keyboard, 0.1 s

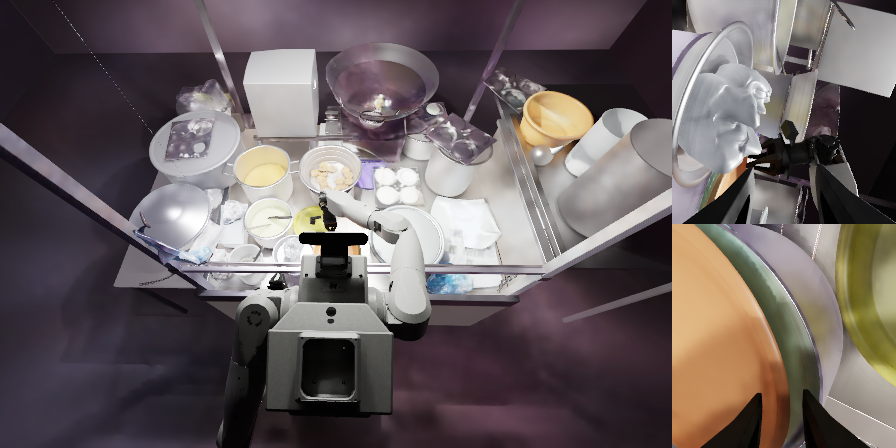R -58 1430 748, 8 89 -46, -15 46 87, 25. L -292 1343 480, 2 15 99, -17 -97 15, 38. Camera 1553, -2 87 49, 100 2 0

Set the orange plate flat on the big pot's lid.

R> f3 s2 z2
